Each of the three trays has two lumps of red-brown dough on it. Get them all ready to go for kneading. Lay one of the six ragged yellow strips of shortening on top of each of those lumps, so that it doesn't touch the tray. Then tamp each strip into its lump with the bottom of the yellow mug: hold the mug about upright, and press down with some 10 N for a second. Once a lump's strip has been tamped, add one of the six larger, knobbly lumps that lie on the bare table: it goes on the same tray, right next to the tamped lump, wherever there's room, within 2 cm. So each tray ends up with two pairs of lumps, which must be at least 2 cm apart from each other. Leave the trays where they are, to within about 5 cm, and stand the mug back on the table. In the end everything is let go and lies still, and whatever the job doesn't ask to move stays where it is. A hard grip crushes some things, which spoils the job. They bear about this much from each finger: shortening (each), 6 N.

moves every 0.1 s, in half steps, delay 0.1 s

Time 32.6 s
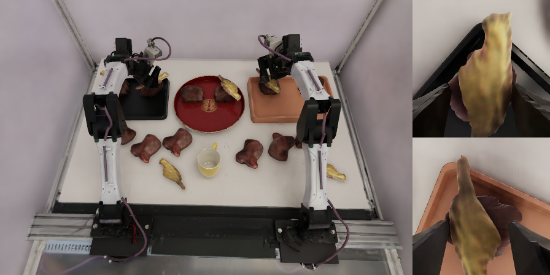C559 R564708454472574561591500542068 L443718451549573547565505424066

R503420480501512502500 L501398497507500501500
R514442454494526500500 L505396485504488499500
R523444435492538501500 L507404469497478499500
R532448418496548500500 L513410445493466499500
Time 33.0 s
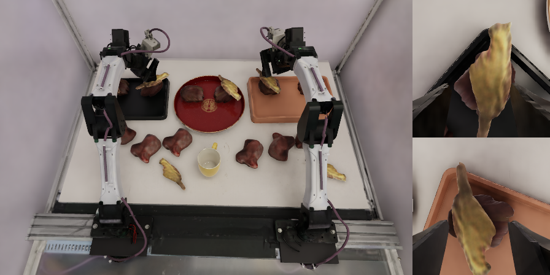C559 R566701452476574562594501535068 L442707451547572550566508426066

R536450423502554499500 L522416431492460497500
R540462432508556499500 L527436418491456495500
R541472441511558500500 L528446424498454494500
R543482440511560500500 L523462428500452496500
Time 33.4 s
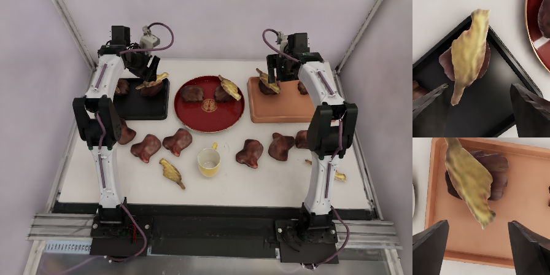C559 R572698437492578563599501512068 L444697439539576553577505436066

R543484440511560500500 L520472432502450495500
R543482440512562497500 L521478434505448496500
R545482439512562497500 L521480434507448495500
R546486436512562497500 L521482434507448495500
